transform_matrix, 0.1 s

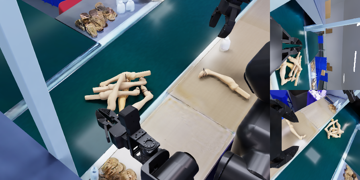R 385 -352 214, 10 43 -90, 71 -67 -24, 94. L 476 222 220, 96 -15 -22, -16 -99 -3, 5. Camera 26 593 1025, 41 -49 -77, -78 -63 -1
right matrix: 0.699 0.707 0.105 0.385 0.610 -0.667 0.428 -0.352 0.372 -0.235 -0.898 0.214; gripper: 0.094
left matrix: 0.212 -0.164 0.963 0.476 -0.061 -0.986 -0.154 0.222 0.975 -0.026 -0.219 0.220; gripper: 0.005

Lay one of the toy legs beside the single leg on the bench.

right matrix: 0.682 0.724 0.110 0.389 0.631 -0.657 0.413 -0.341 0.371 -0.212 -0.904 0.209; gripper: 0.062
